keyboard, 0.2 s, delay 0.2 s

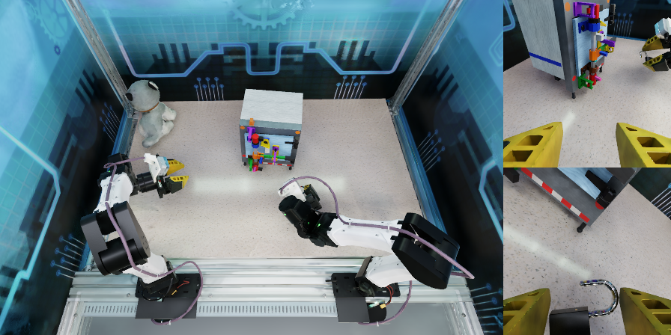R 147 888 428, 1 51 86, 82 -49 28, 50. L -225 794 457, 88 21 42, 43 0 -90, 40. Camera 984, -1 86 51, 100 1 0

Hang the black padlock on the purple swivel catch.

R> a16 f2 w8 i3 e2 j5 x42
